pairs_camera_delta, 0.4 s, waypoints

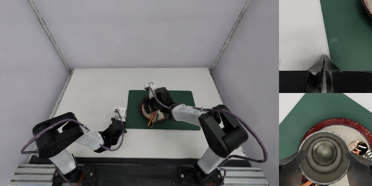R 61 66 866, -46 -19 87, 83 -45 34, 72. L -98 170 861, 18 -47 86, 98 14 -13, 0. Camera 796, -2 -62 -78

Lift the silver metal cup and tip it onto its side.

R: position x=-1 y=-3 z=-2 rotation rx=+0.4 ry=-0.4 rz=+0.3 grip=-21 | L: position x=-1 y=-3 z=-2 rotation rx=+0.2 ry=+0.4 rz=+0.0
